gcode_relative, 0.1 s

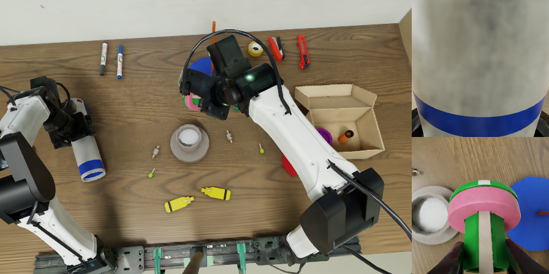R 382 -40 214, 33 40 -85, 92 -34 19, 30. L 366 350 36, 1 -3 -100, 35 -94 3, 69. Camera 54 -25 835, 34 -2 -94, -7 -100 0

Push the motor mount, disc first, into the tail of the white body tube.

T1 G91 G1 X-0.1 Y2.5 Z-2.3 A-0.1 B0.1 C0.1 S0.0
T2 G91 G1 X3.7 Y1.2 Z11.4 A0.4 B-1.2 C0.0 S28.4
